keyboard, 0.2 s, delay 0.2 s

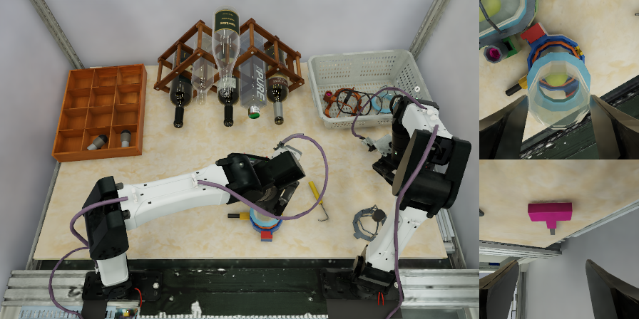R 434 890 393, 22 92 -32, 85 -2 53, 68. L 37 819 334, 28 88 38, 83 -2 -56, 63. Camera 957, -3 87 48, 100 4 0

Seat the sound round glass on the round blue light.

L> f6 x41
